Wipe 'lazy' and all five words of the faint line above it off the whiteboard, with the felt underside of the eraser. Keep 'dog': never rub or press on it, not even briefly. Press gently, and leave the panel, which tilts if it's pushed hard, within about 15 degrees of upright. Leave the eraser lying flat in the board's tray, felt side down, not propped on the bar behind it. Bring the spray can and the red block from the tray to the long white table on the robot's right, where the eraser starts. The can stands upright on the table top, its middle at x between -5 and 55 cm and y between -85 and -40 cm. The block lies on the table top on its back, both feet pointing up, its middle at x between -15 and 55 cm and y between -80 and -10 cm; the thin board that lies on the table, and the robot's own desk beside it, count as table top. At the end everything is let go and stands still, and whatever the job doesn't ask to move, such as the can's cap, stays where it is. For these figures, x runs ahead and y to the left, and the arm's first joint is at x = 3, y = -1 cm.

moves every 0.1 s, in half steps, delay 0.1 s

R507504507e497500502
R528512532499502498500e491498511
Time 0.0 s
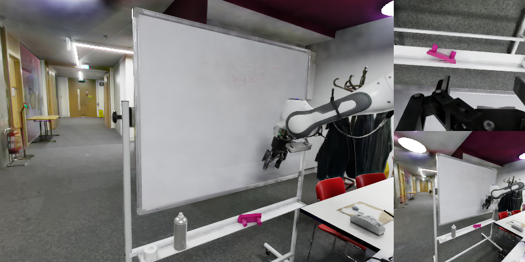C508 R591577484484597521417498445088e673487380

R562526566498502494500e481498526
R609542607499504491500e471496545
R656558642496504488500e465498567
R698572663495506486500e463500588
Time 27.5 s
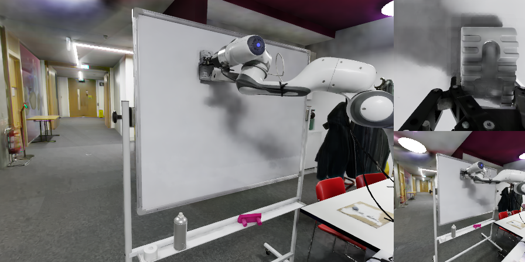C508 R508453511453505588412498453057e635499411

R453502499
R454502501
R455502503
R458502503
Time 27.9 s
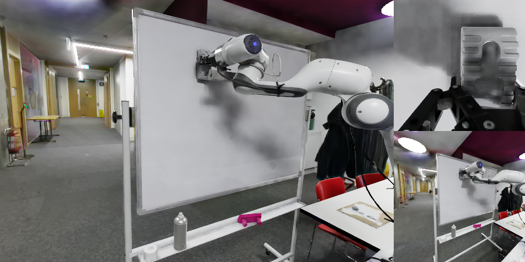C508 R505453509453505588412498453057e631501412

R456502504
R460504506
R467506509
R472506513
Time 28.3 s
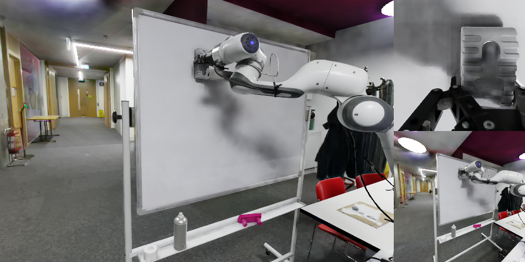C508 R502452508453504588412499453057e629503413

R475508513
R478508511
R500500500500500500490
hold
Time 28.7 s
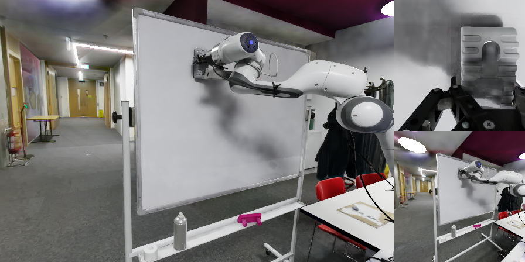C508 R501452508453504588412499453057e628503413

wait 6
R506498501e504496499
R520488498e520486493
R544476493495502504490e540470484
R574460484495502506490e568452471
R603448465493502507490e598434452
R627446443491502509490e626422429
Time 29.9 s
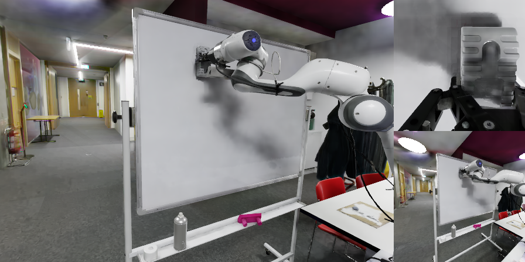C508 R508447508454504589411497454057e633500410

R643452417490500507490e649418405
R652468393490500507490e664422382
R659490376491502504490e672436359
R664516365492504503490e675454340
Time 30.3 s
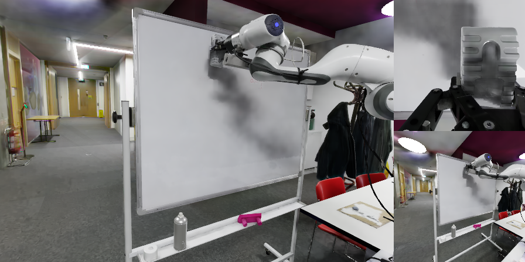C508 R526436498456502590411493456057e649491399

R664544358496508501490e667476321
R656572354499510496490e652498307
R649594361501514494490e634520303
R641608377503516493490e612540306
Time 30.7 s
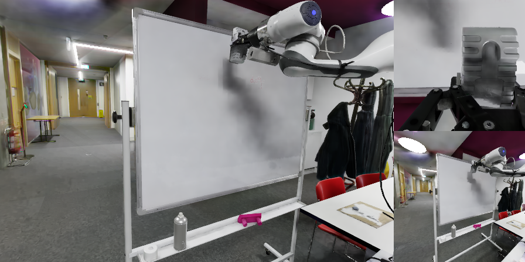C508 R546439479460503591409494460057e669488379

R633614397504518495490e589556315
R620612416505518496490e566564332
R602600436505518496490e547566353
R582582453506514498490e530560380
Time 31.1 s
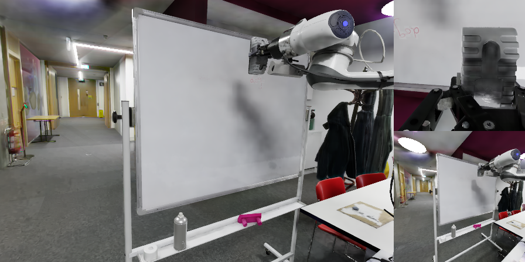C508 R563454466469502595405500469057e680493358

R557556469503508500490e516546412
R532530479e506532444
R515512487
R501500492
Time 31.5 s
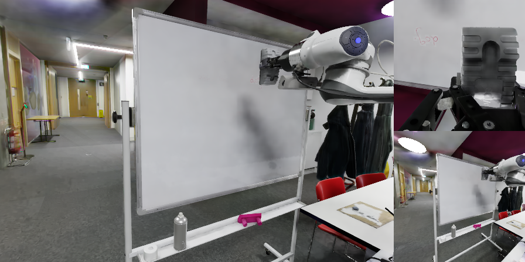C508 R570461463474501597403502474057e684498348

R495494494501496504490
R494492495501496504490
R493492493501496504490
R494492495
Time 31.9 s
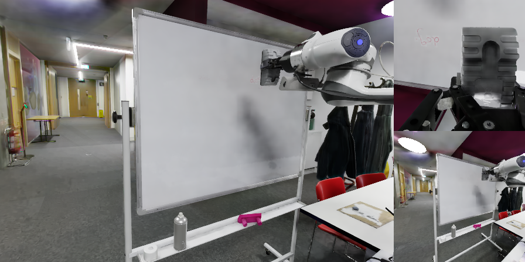C508 R570461463473501596404501473057e684499347

R496494495
R498496497
hold
hold
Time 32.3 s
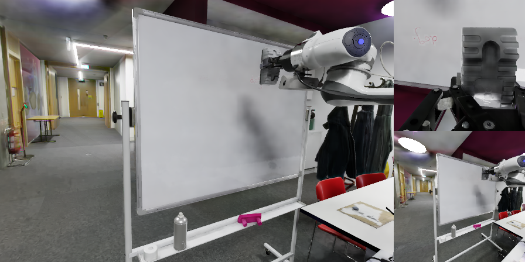C508 R570461462473500596404500473057e683499346

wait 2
R497508507497500502490e499496506
R488528524487498507490e497488520
R472562550473494514490e492474543
R451604579456492522490e484458573
R431648606439490529490e475446606
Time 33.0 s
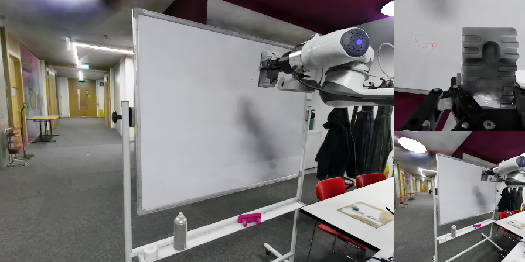C508 R568467466472507596404492472057e682497349

R410694621424490535490e463436637
R391738623412494539490e450436664
R409684585433494526490e460452632
R399710575428500527490e444460641
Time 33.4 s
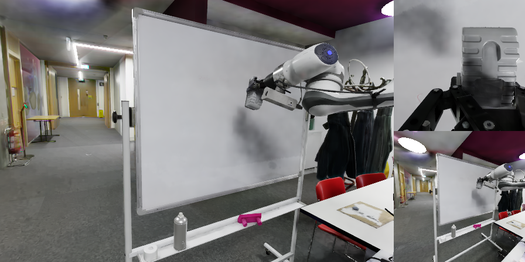C508 R559496484466536587408466479057e677491364

R395744566419508531490e428472650
R413690543438508523490e440482619
R407736542429514521490e420490636
R410778535422524522490e401504647
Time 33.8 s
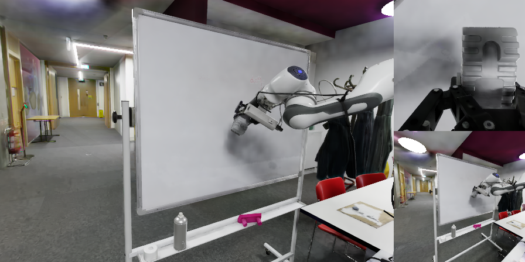C508 R550527493464560572414449499057e668487381

R425720519437520516490e419508617
R428762513435528512490e398522625
R438794500430538509490e382538627
R448728493447530506490e404534596
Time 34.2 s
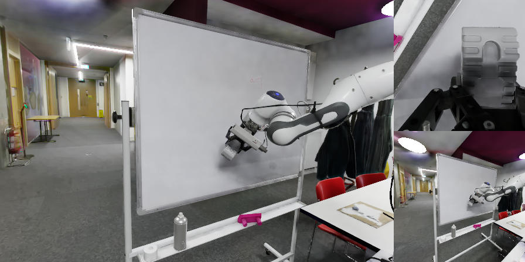C508 R545560497467577555420446527056e659488396

R457756484447534501490e389550599
R474774474446542497490e380564594
R479710474458532496490e406552568
R491728467461536494490e397564566
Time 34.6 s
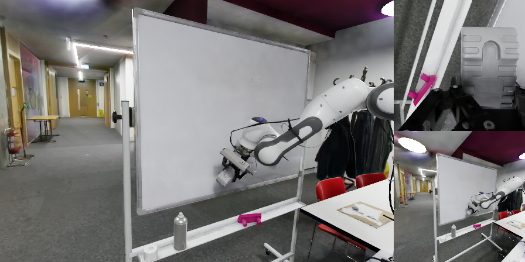C508 R543601496475591534432458560056e644495410

R505728462463540490490e394572559
R520736456463542487490e394580551
R525722455470538485490e398580544
R521682460478530486490e413574533
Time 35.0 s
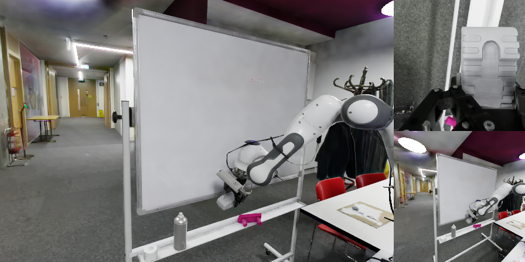C508 R549632492484596521447474580056e633503419

R509626469486520488490e434556518
R497572475493510490490e457536506
R488534479498502494490
R483514480
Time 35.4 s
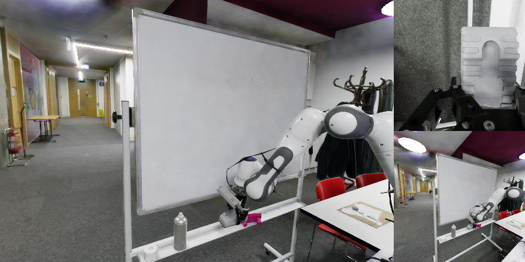C508 R552647491489598517454480587056e626509423

R486512478499496496490
R488514477498496494490
R491516474498496494490
R494516477498496494490
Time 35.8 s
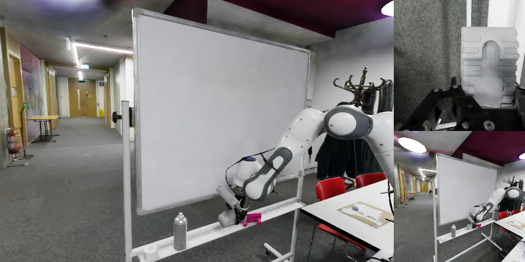C508 R550647490488598517454479586056e625510422

R498514484498498494490
R501510492
R504504499
R504498505
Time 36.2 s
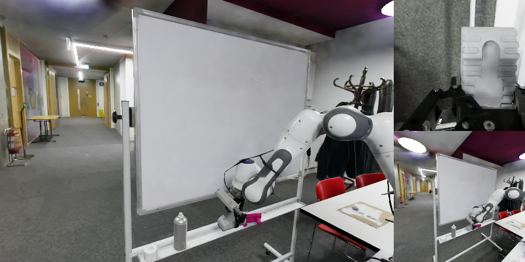C508 R550649487490598516453481586056e624510422

R502496506
R500496503
hold
hold
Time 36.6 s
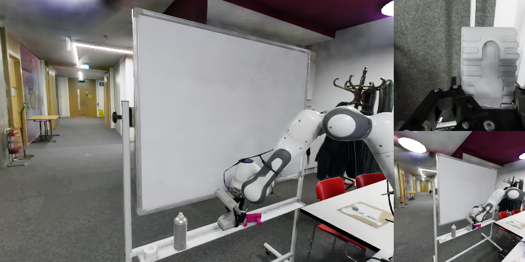C508 R550648488491598516453481586056e624511422

R490518520
R479538540
R471552555
R465566567
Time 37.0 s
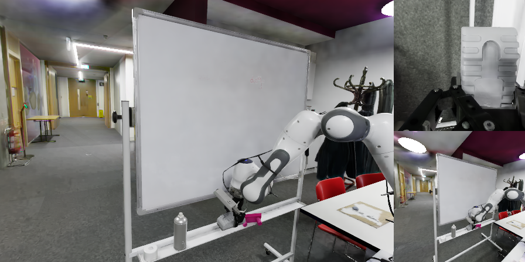C508 R549650490491598517454481587056e622513423

R459572574
R456570573
R454570573500494500490
R453568571
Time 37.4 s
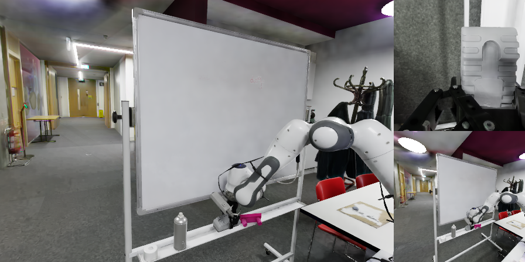C508 R544660501492598517455481587056e617524430

R453564565
R460550551
R468548538
R474544529
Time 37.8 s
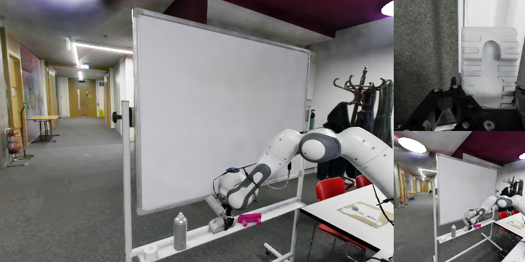C508 R540668509493598518454481587056e613534435

R479540522
R483536517
R485532513
R487526512
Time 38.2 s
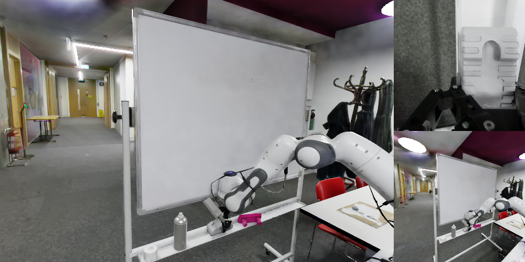C508 R538673511493598518454481587056e612540437

R488524511
R488522511
R489522508
R490518507
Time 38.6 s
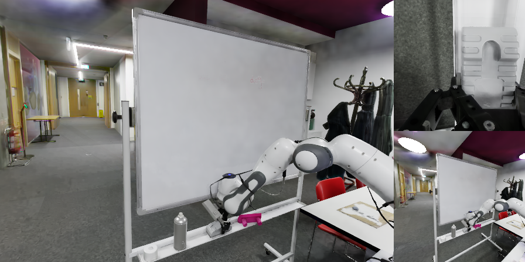C508 R537676513493598518454481587056e611543438

R491514504
R492510503
R492510503
R492510503
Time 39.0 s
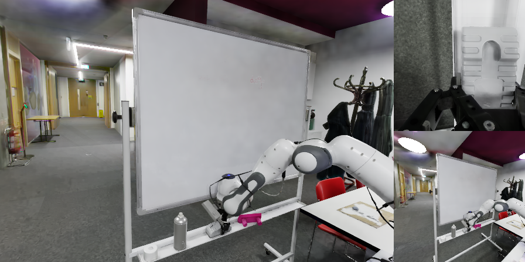C508 R537676513493598518454481587056e611544438

R492510503
R494510505
R494508505
R492508506
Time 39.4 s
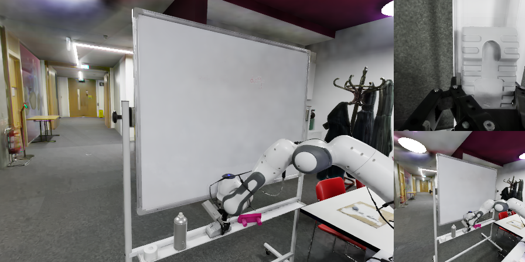C508 R537676513493598517453481586056e611544438

R494508505
R494508505500498503532
R494508505500498503532
R494508505500498503532
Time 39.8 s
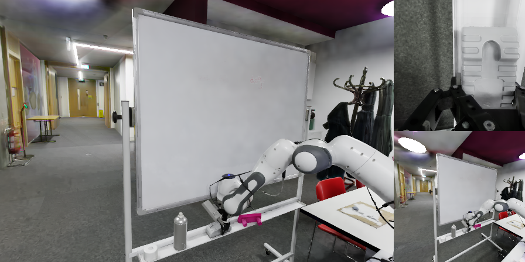C508 R538677512494598516453483586063e611544438

R490506510501498504525
R486500518503498508516
R480494524506498508507
R479490530507498510500
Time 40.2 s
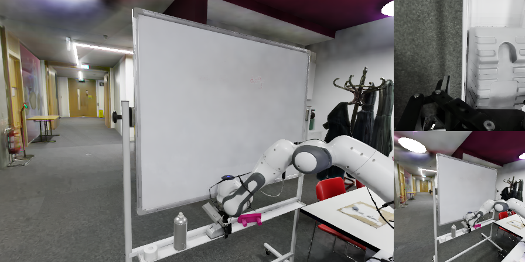C508 R539679509496599514452486587088e611544438

R479490530507498510500
R479490530507498510500
R479490530507498510500
R479490530507498510500
R479490530507498510500
R479490530507498510500
R480462524507498510500
R484432519507498510500
R483410507509490509500
R487398492509482506500
R497406465512468499500
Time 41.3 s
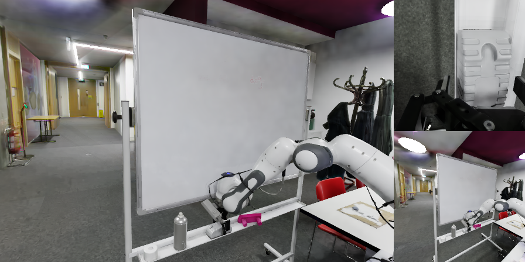C508 R535671513492598517451481585088e612541437

R505422442514456495500
R509434430517448493500
R511440426519444492500
R513442429519444492500
